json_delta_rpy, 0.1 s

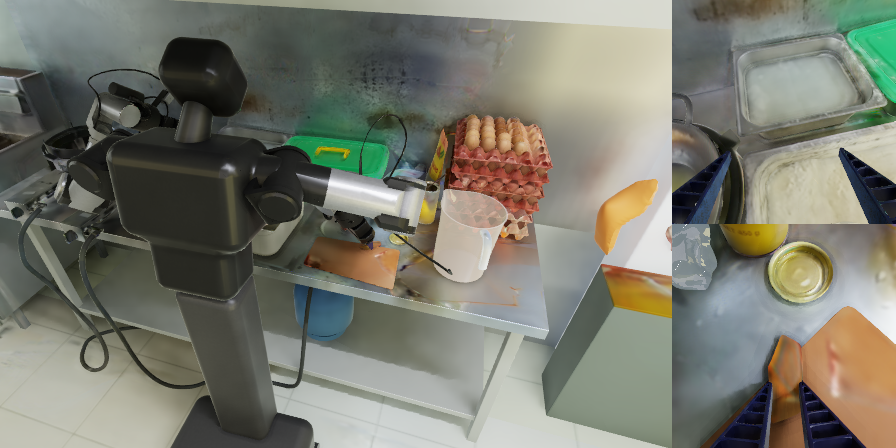R 303 -370 16, 38 -36 -85, -69 -72 0, 25. L 447 319 276, 81 -21 -54, -27 -96 -3, 103. Camera -718 -509 886, 77 19 -61, 24 -97 0

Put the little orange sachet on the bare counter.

{"right": {"position": {"x": -2.1, "y": -0.1, "z": 8.1}, "grip": 0.13}}
